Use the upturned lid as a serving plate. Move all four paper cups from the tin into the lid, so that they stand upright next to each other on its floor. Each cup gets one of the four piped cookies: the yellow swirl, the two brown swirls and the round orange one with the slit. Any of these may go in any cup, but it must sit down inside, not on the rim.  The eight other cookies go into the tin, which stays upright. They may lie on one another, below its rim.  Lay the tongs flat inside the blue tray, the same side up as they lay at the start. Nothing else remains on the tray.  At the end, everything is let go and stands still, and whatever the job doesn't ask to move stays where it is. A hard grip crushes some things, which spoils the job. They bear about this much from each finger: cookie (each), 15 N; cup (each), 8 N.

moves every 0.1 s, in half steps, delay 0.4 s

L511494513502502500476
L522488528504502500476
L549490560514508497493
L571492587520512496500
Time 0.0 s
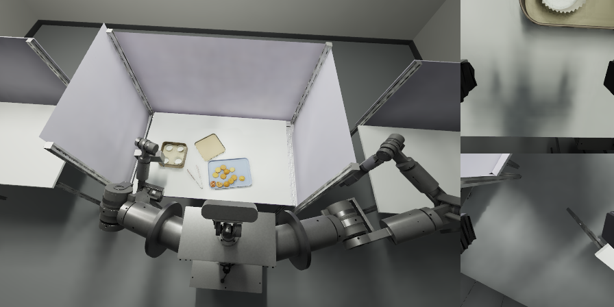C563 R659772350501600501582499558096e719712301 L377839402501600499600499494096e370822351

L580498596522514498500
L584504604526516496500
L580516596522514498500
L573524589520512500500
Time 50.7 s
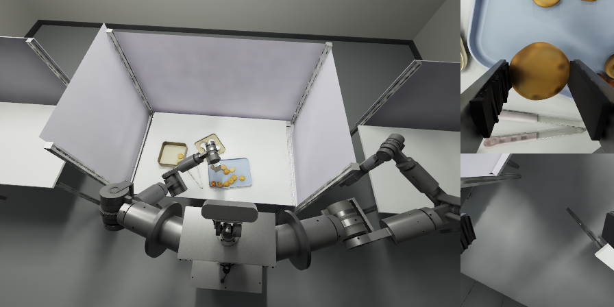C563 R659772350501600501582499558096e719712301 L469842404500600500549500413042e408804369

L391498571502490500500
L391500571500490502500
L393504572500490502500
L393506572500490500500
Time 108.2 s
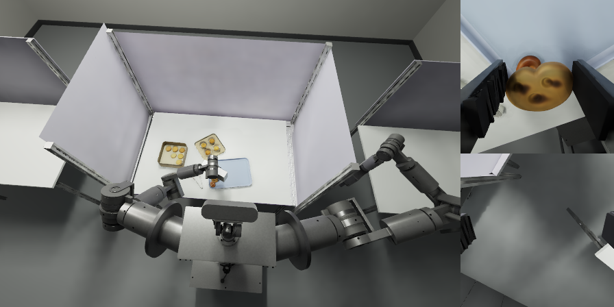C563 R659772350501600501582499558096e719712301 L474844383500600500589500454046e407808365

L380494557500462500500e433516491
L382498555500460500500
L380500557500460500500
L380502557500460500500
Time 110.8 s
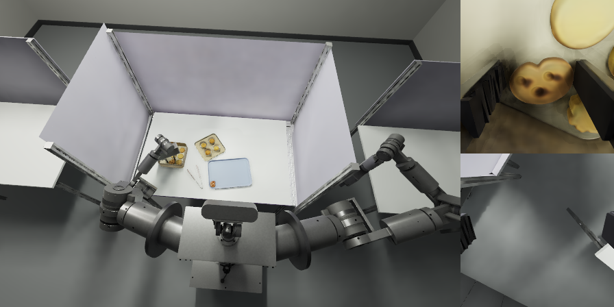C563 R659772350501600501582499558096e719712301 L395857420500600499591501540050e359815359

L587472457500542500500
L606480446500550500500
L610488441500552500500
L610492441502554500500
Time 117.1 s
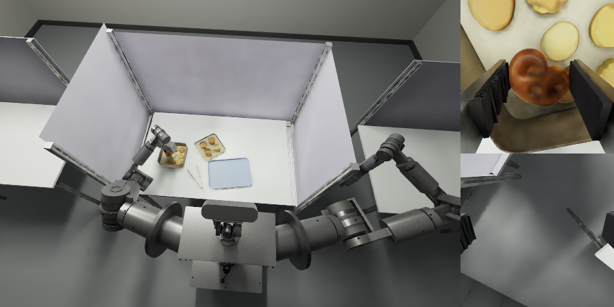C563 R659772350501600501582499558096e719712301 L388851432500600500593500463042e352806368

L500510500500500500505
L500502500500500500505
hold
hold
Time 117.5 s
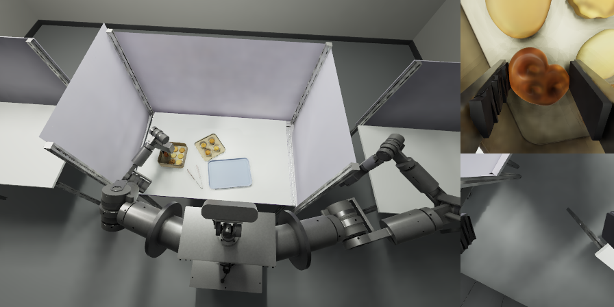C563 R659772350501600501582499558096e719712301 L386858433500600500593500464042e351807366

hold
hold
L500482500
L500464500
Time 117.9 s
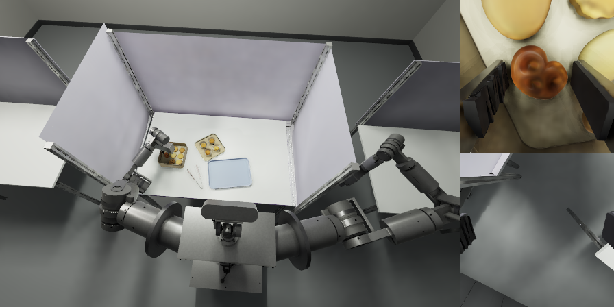C563 R659772350501600501582499558096e719712301 L386858433500600500593500464046e351807366

L500432502
L500406502
L502426504
L502450506
L500476502
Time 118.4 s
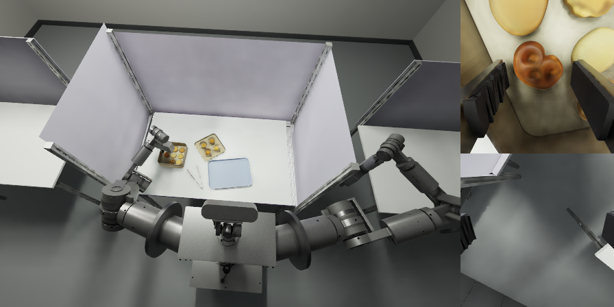C563 R659772350501600501582499558096e719712301 L386850433500600500593500464046e351806368

L500496502
hold
hold
L511496491498498500500
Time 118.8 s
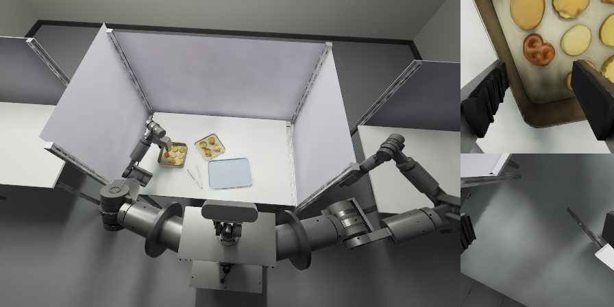C563 R659772350501600501582499558096e719712301 L386838433500600500593500464046e352802372

L521492482498494500500
L545492462500484500514
L568492445500476500514
L583496433498470498500
L592498425498464498500
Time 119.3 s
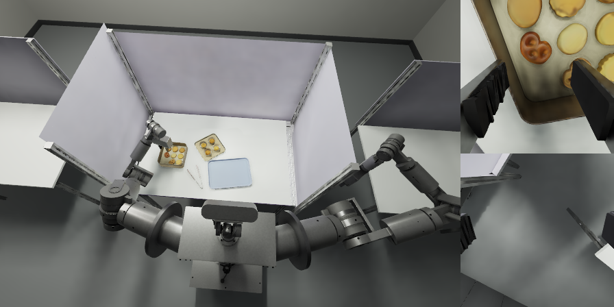C563 R659772350501600501582499558096e719712301 L389837430500600499595500468052e357804372

L598502422498462498500
L598504422498464498500
L598506420498464498500
L596510420498462498500
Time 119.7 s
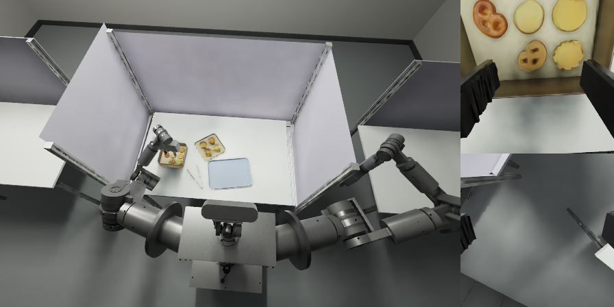C563 R659772350501600501582499558096e719712301 L407836415500600498600500494060e370811367

L598514420496464498500
L594518423496464500500
L585524429498470500500
L573530438498476498500
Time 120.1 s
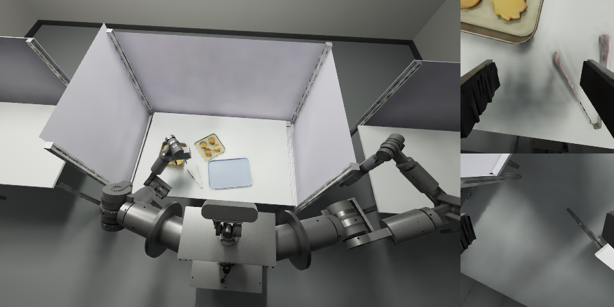C563 R659772350501600501582499558096e719712301 L425837400501600497598499521061e387817359

L547528458498486500500
L524522476498496500500
L511512489
L502502498
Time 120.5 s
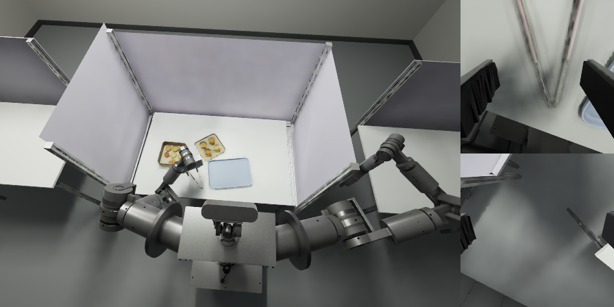C563 R659772350501600501582499558096e719712301 L445843384502600496589500545061e402822347

hold
hold
L500512500500500500505
L502524500500500500505
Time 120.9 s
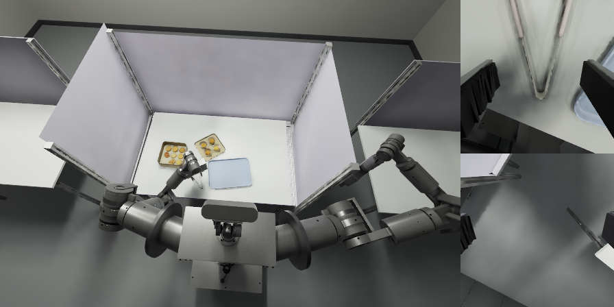C563 R659772350501600501582499558096e719712301 L447845382503600495589500546061e404823342

L500546498
L500564498
L500552498
L498536498
L498524498
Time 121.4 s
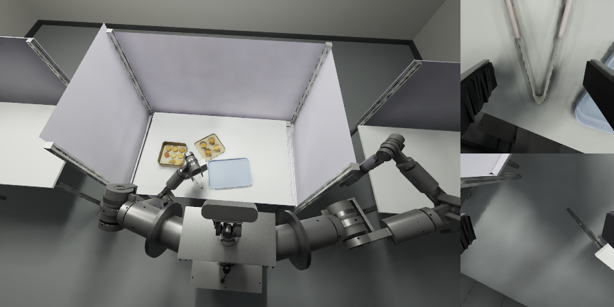C563 R659772350501600501582499558096e719712301 L448851382503600496589499546065e402824341

L498516498
L500508500500500500460
L500502500500500500460
L500500500500500500460
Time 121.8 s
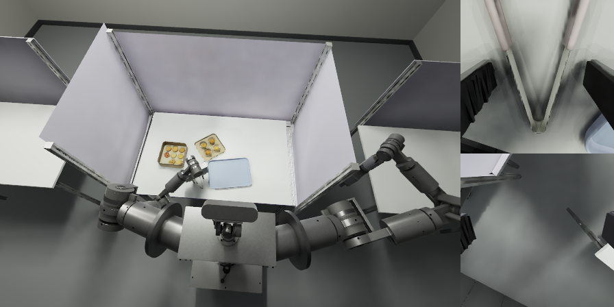C563 R659772350501600501582499558096e719712301 L448860382503600495589500546065e398826338

L500500500500500500469
L500500500500500500489
L500500500500500500489
L500500500500500500489
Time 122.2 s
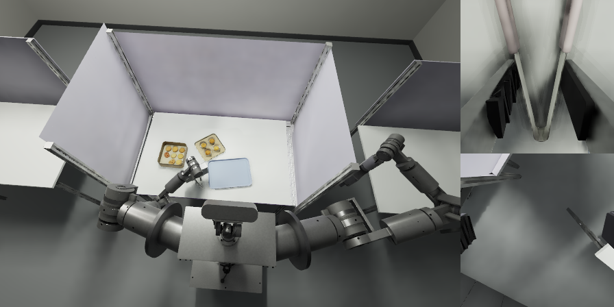C563 R659772350501600501582499558096e719712301 L448861381503600495589500546012e397826337

L500488500
L500478500
L500458502
L500440502
L502454504
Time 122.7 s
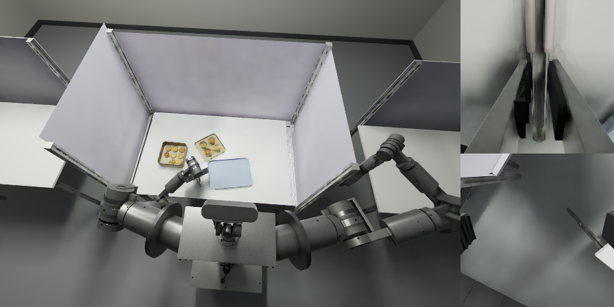C563 R659772350501600501582499558096e719712301 L447860381502600495589500546012e398826338

L502472504
L502486502
L502496500
hold
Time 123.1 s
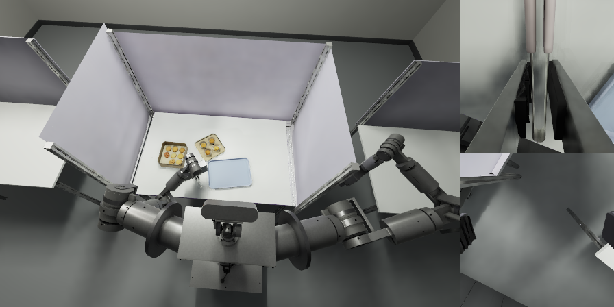C563 R659772350501600501582499558096e719712301 L447850382503600495589500546012e402824341

hold
hold
L514494503500508500490
L529490506500518500490
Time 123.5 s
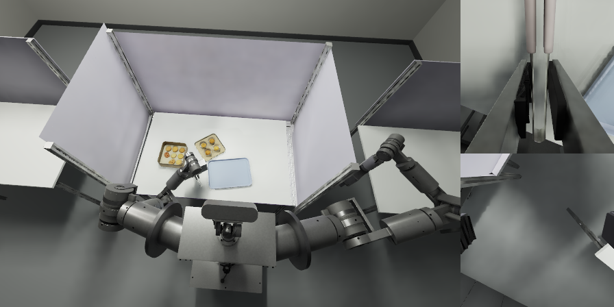C563 R659772350501600501582499558096e719712301 L447848382503600495589500546012e403823343

L547490512500538500490
L563490515500556500490
L566492517502560500490
L566496517502560500490
L566498517500560500490
L563498515500560502490
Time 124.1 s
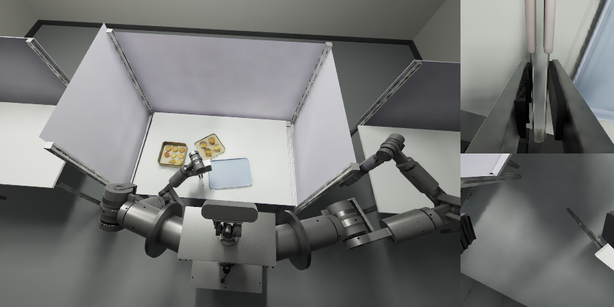C563 R659772350501600501582499558096e719712301 L459847384501600494599500513012e408818349

L563500515502560502490
L566502517502562500490
L564506517500562500490
L564510517500560500490
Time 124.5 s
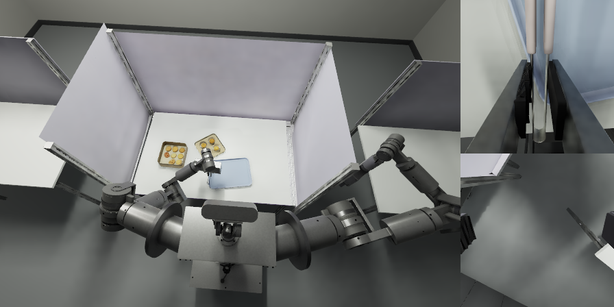C563 R659772350501600501582499558096e719712301 L472846387499600495596500471012e413811357

L564520517500560500490
L563528515500560502490
L541538509502536500490
L518544505502516500490
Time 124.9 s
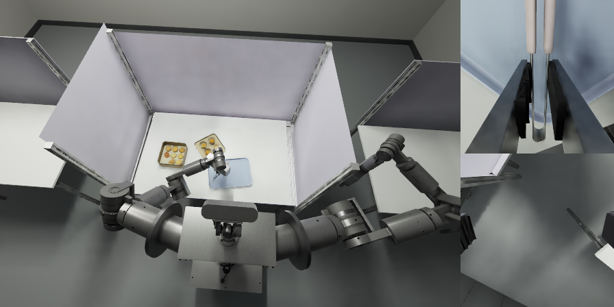C563 R659772350501600501582499558096e719712301 L487848391497600496571499430012e421802364

L504536502500508502490
L500520500
L500510500500500500540
L500502500500500500540e495496508
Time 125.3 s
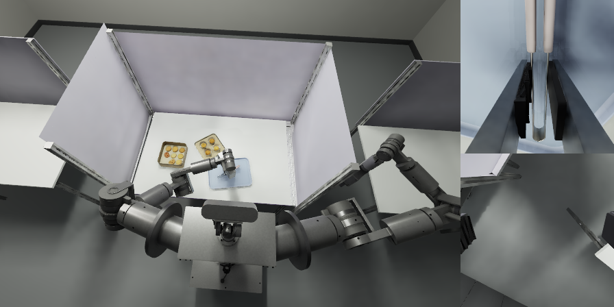C563 R659772350501600501582499558096e719712301 L496857393496600498547500412012e427797365

L500500500500500500525e495496508
L498500502500500500506
hold
hold
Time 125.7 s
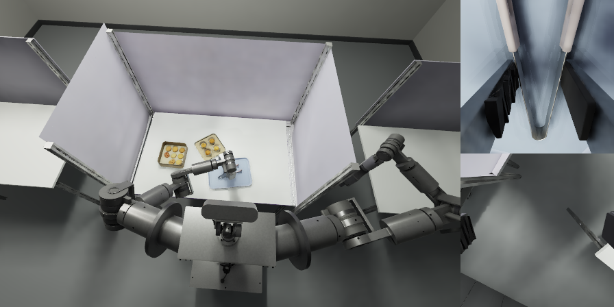C563 R659772350501600501582499558096e719712301 L497859393495600497546500411051e427797365

hold
hold
hold
hold
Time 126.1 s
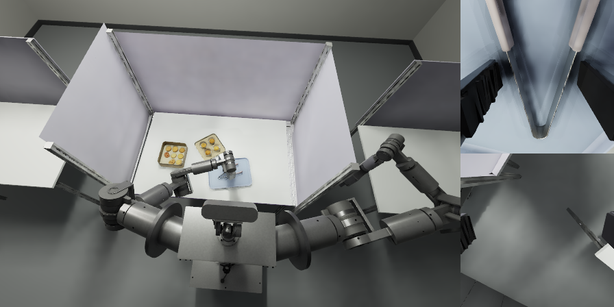C563 R659772350501600501582499558096e719712301 L497859393495600497546500411056e427796366

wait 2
L500480500
L500462500
L502428502
L502400500
L506422504
L506450504
L504476502
L502496502e497492508
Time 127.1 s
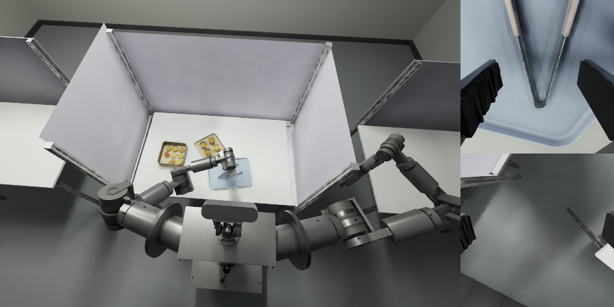C563 R659772350501600501582499558096e719712301 L496844393495600497546500411056e428793368

Le495494508
hold
hold
hold
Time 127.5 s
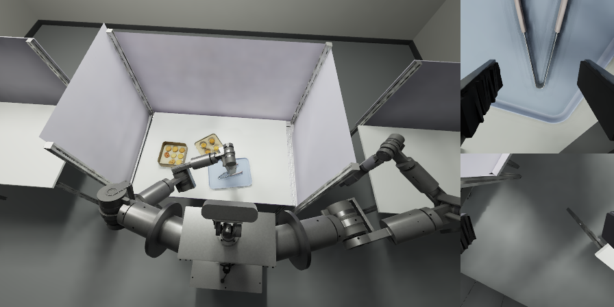C563 R659772350501600501582499558096e719712301 L497838393496600497546500411056e429789371

hold
hold
hold
hold
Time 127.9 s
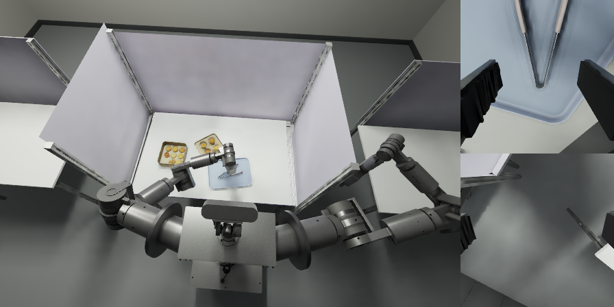C563 R659772350501600501582499558096e719712301 L497838393496600498546500411056e429789371

hold
hold
hold
hold
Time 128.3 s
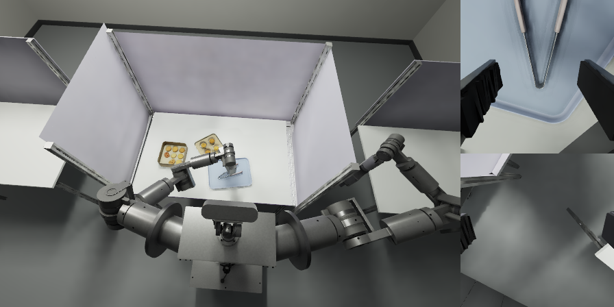C563 R659772350501600501582499558096e719712301 L497838393495600497546500411056e429789371

hold
hold
hold
hold
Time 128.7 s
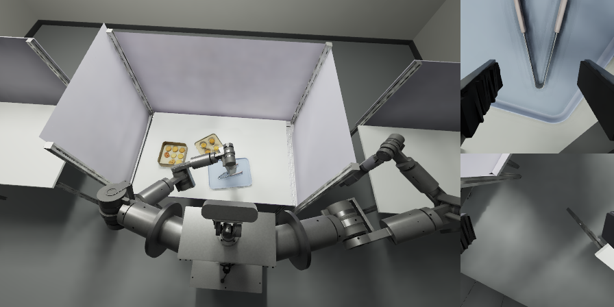C563 R659772350501600501582499558096e719712301 L497838393495600497546500411056e429789371

done
